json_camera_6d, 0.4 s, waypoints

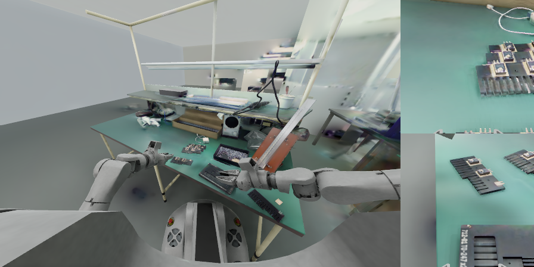R 109 228 603, -67 20 71, 61 -39 69, 31. L -206 144 757, 24 7 97, 96 13 -24, 33. Base. Camera 582, 0 -87 -50
{"right": {"position": [0.109, 0.228, 0.603], "rotation": [-0.420, -0.896, -0.142, 0.610, -0.394, 0.687], "gripper": 0.031}, "left": {"position": [-0.206, 0.144, 0.757], "rotation": [0.148, -0.988, 0.036, 0.960, 0.135, -0.244], "gripper": 0.033}, "base": [0.000, 0.000, 0.000]}

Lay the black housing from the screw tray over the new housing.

{"done": true}
